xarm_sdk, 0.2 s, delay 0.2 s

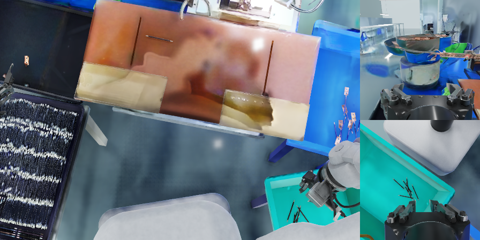R 141 -404 -103, -12 10 -99, 80 59 -4, 28. L 541 326 154, 93 -25 -27, -26 -96 -1, 88. Camera 85 -47 1136, 25 -4 -97, -15 -99 0
right.set_servo_cartesian([140.6, -403.9, -103.0, -177.6, -8.6, 126.1])
right.set_gripper_position(269)
left.set_servo_cartesian([540.5, 326.1, 153.6, -178.8, -74.3, -16.4])
left.set_gripper_position(850)

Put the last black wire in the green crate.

right.set_servo_cartesian([186.1, -372.0, -10.4, -178.8, -10.2, 117.1])
right.set_gripper_position(275)
